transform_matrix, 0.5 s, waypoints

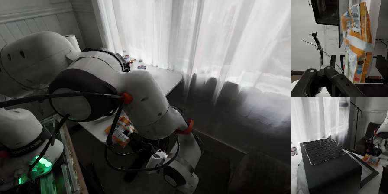R 319 -113 16, -28 96 9, -2 9 -100, 70. Camera 197 -503 565, 42 65 -63, 81 -59 -7
matrix: 0.961 -0.021 -0.277 0.319 0.278 0.088 0.957 -0.113 0.004 -0.996 0.090 0.016; gripper: 0.070

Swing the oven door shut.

matrix: 0.960 -0.027 -0.277 0.341 0.279 0.081 0.957 -0.180 -0.004 -0.996 0.085 0.020
